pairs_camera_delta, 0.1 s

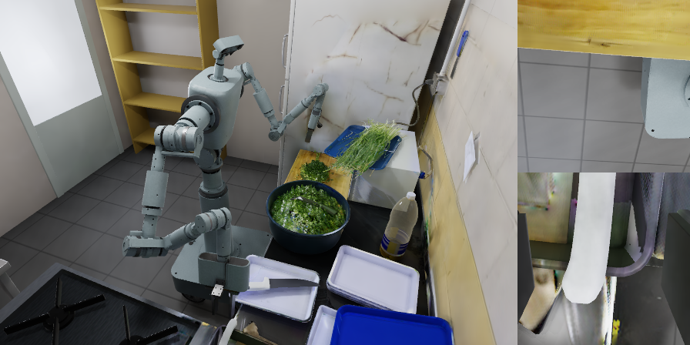R -108 424 956, -3 97 22, -96 -9 27, 46. L 297 -213 1853, -17 80 58, -25 54 -81, 88. Base. Head -17 49. Camera 1045, 0 -83 -56

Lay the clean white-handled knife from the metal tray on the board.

R: position x=+0 y=+2 z=-5 rotation rx=-1.1 ry=+3.4 rz=+1.3 grip=-1 | L: position x=+0 y=+0 z=+0
